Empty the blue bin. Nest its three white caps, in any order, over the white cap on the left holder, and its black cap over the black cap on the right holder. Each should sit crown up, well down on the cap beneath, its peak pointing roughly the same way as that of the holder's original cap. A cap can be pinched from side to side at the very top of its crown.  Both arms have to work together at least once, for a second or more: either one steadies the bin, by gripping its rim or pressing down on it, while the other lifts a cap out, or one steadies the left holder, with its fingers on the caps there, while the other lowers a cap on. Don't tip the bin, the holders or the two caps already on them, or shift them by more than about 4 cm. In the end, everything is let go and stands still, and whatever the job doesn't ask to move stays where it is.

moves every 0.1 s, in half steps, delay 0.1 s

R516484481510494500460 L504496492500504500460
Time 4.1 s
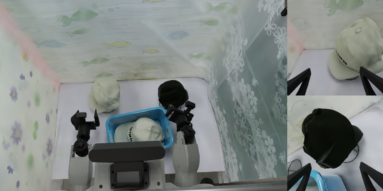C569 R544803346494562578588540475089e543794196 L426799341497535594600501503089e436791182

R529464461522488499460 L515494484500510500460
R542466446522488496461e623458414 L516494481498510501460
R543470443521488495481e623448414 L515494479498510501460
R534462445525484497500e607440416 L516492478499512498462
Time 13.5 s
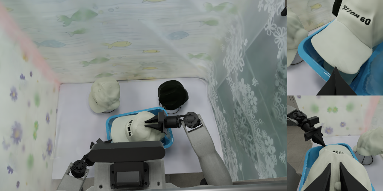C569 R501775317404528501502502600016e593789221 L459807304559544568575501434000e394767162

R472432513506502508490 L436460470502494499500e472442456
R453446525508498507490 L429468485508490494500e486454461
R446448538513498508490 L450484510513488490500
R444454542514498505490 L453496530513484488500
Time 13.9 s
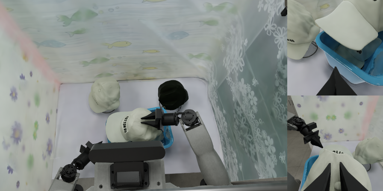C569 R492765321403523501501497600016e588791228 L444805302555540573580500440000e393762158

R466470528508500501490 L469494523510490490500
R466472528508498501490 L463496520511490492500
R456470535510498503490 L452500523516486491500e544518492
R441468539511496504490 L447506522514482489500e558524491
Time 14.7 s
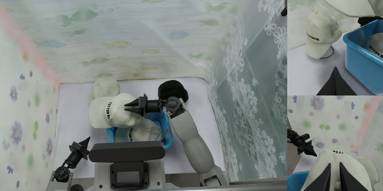C569 R473758332402521499497489599016e576795249 L426809307542522588590501457000e407766155

R467470532508498501490 L466518488508488494500e558510487
R465474531508494497490 L469512488511488494500e563512491
R451484534507488490490 L456510488518482494500
R440492540506484485490 L446520485517480492500
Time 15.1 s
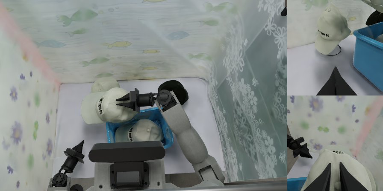C569 R465757337403524495491486599016e572793260 L419814304535515592593501464000e414767153

R463478535507492492490 L464514489509488496500
R465476533507492492490 L489496498506496498500e547512503
R454484532507486490490 L502484503e550514503
R465496523503490490490 L503484508504496499500
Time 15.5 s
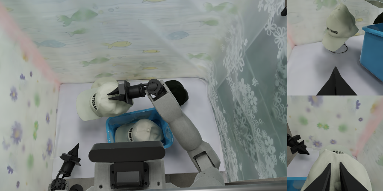C569 R456757343406532487482485597016e567789274 L413817301530512595595500470000e420768153

R462484533506492491490 L505486506
R475480521506492495490 L504486505
R463488530506488491490 L500490503e538512507
R451488539508486487490 L501494502e546514508
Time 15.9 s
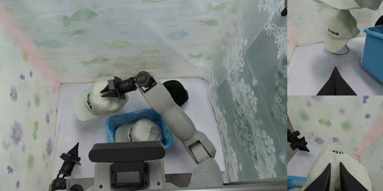C569 R450756349409538483476484596016e562784286 L414816302531512594595501469000e425770153

R439492538507482482490 L501496504
R461476531507490492490
R467492527509496488490
R457520519510494480490 Le542512509
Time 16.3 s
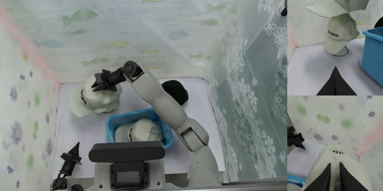C569 R440755355415547478466482592016e554777298 L414816302529511595596500471000e430771154

R453536517509494478490 Le548514511
R461536511508498481490
R472544506512502479490 L507500500
R480540507511504482490
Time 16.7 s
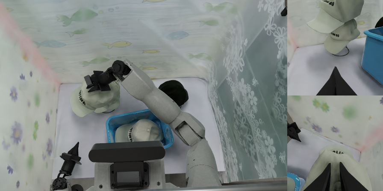C569 R432768355426563478460484590016e551773303 L415816302529511595596500471000e434772155

R487542512511504482490 L493500498e523508508
R491554514512506476490e501480522 Le526508508
R495536514510506483490e504482519
R502530513508502487490
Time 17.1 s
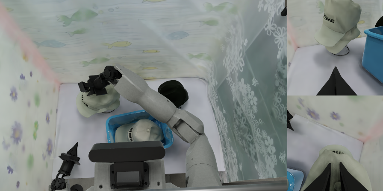C569 R429781356436575484460485590016e550771306 L413816302529511595596501471000e436773156

R506534518508504487490
R505534516509504486490
R507528512506502491490
R507518512504502495490
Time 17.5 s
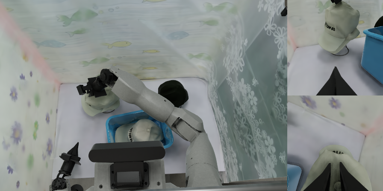C569 R430788359442581490460483590016e550770307 L414816302529511595596501471000e437773156

R507516510502502496490
R505508506 Le512504503
R505506504503500498490 Le514504505
R506508505
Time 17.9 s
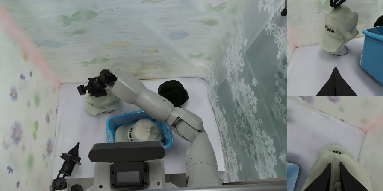C569 R430790360444582492461483590016e550769307 L414816302529511595595500470000e438773156

R505510504500500497490
R506512505
R508512504500500497490
R507508502
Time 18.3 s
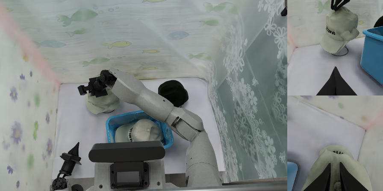C569 R431792361445583492461483591016e550769308 L414816302529511595596500470000e438773156

R506504501
R504502502
R504500502
R506502501
R506502501
R504502502
hold
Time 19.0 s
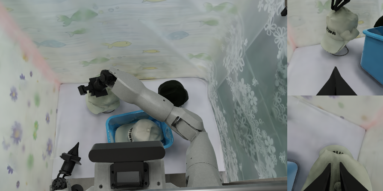C569 R431792361445583492461483590016e550769308 L414816302529511595596500470000e438773156

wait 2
R500500500502500499536
R500500500502500499536
R500498500500500500530
R499496498500500500510
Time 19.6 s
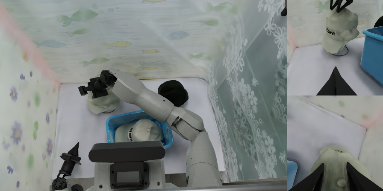C569 R432793361446584492461483590049e550769308 L414816302529511595595500470000e438773156

R498498497
R497496500
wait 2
R498460484498502501500
R495418474500504503500
R514422462499510506500
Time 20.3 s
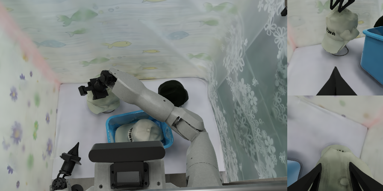C569 R432789358447584491463486592050e552769307 L414816302529511595596500470000e438773156

R540448463499518508500
R559480459495522506500
R564506452492522506500
R561510447492520506500
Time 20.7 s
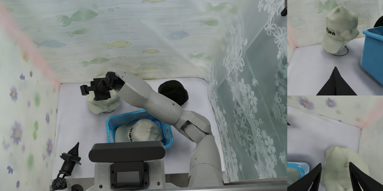C569 R441778352442581499477484596050e561772303 L414816302529511595596500470000e438773156

R558502447493520508500
R559494451495522506500
R561498455495522506500e508568397
R560498450493520508500e462592361
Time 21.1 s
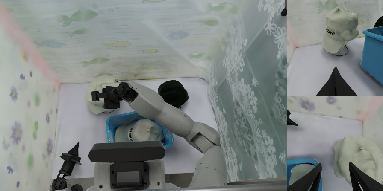C569 R453776344439579506492487599050e568780290 L414816302529511595596500470000e438773156

R561510445491516512485e468590349
R568520434489514516485e489580341
R583524431489512518492e511566337
R595536440490508520500e523556333
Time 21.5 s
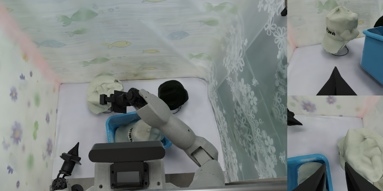C569 R459777338434575507499490600035e568789274 L414816302529511595596500470000e438773156

R601546442489502523500e533544333
R601554442491498524500e539534334
R602558439489496526500e542524339
R602558439492494526500e546514344
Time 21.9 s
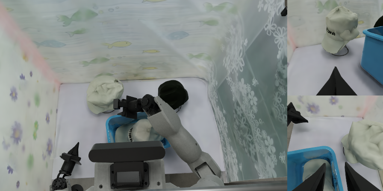C569 R472782333427568505500494600035e571794255 L414816302529511595596500470000e438773156

R600558443492494526500e549506354
R597558443492494526500e549498364
R595556447492494526500e548490377
R583552451492494523500e544488395
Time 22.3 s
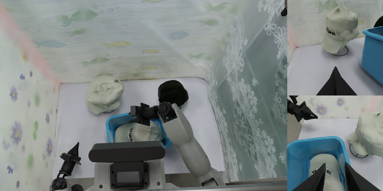C569 R488789324416555498496497600035e578795235 L414816302529511595596500470000e438773156

R558540464494496515500e532488429
R539534476494498509500
R526522481497498510500
R524512489499498508500
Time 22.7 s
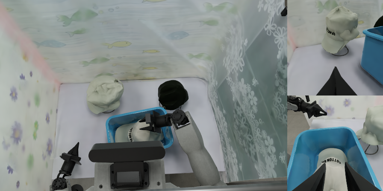C569 R496795319413549496495499600035e583793224 L414816302529511595596500470000e438773156

R522514489498498507500
R518514491
R514514489498500504500e518492487
R513510490498498504500e520490490
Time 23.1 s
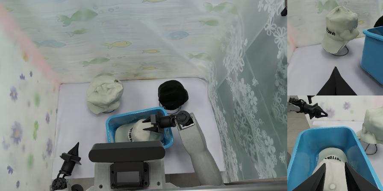C569 R499796318411545494493499600035e584793221 L414816302529511595596500470000e438773156

R515510494
R515508496498500504500
R511508494
R508508497
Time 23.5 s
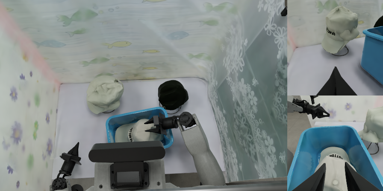C569 R502797318410543494493500600035e586792220 L414816302529511595596500470000e438773156

R502504496
hold
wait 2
R494520499
R490542500500500503500
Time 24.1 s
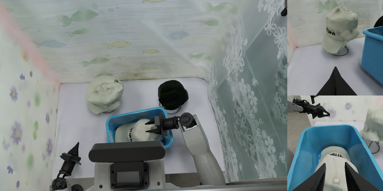C569 R503798317410543494493499600035e586792219 L414816302529511595596500470000e438773156

R490556500
R487558500
R488544501
R491534502
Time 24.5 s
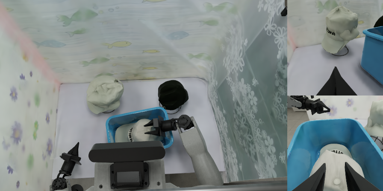C569 R500809317409542493493501600035e584792218 L414816302529511595596500470000e438773156

R494518502501500502464
R497508502500500500464
R500502503500502500479
R501502502500502500484
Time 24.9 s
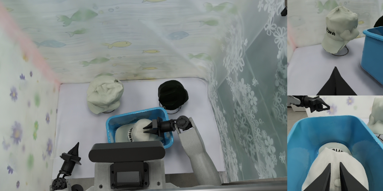C569 R500811317409541493493500600016e583793218 L414816302529511595596500470000e438773156

R498502501500500500484e507498502
R498502501500500500484e507498502
R500482503
R500462500
R503436500500502503490
